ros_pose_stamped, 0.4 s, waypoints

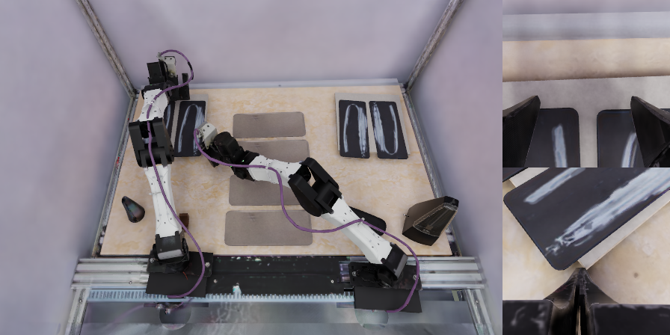R 398 285 26, 51 77 -38, 83 -56 0, 0. L 650 438 56, 76 4 -64, 6 -100 1, 90. Camera -190 39 984, 48 7 -87, 7 -100 -4
right_pose: {position: {x: 0.3981, y: 0.2850, z: 0.0264}, orientation: {x: -0.734, y: -0.389, z: -0.490, w: 0.263}}
right_gripper: {position: 0.0000}
left_pose: {position: {x: 0.6503, y: 0.4378, z: 0.0556}, orientation: {x: -0.906, y: -0.027, z: -0.422, w: 0.008}}
left_gripper: {position: 0.0896}

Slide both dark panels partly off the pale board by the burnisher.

right_pose: {position: {x: 0.3883, y: 0.2735, z: -0.0138}, orientation: {x: -0.754, y: -0.402, z: -0.459, w: 0.244}}
left_pose: {position: {x: 0.6387, y: 0.4345, z: 0.0152}, orientation: {x: -0.921, y: -0.030, z: -0.388, w: 0.003}}
left_gripper: {position: 0.0900}
